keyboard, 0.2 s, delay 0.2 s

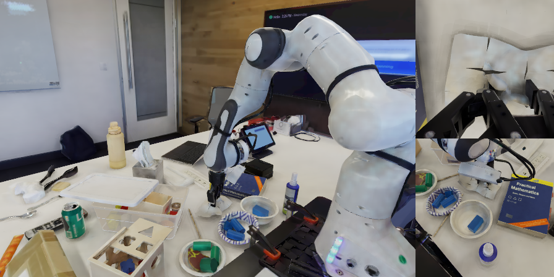R 54 622 904, 0 100 -3, -41 -3 -91, 40. Camera 644, 1 34 94, 100 -3 0

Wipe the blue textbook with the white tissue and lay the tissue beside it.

> x40
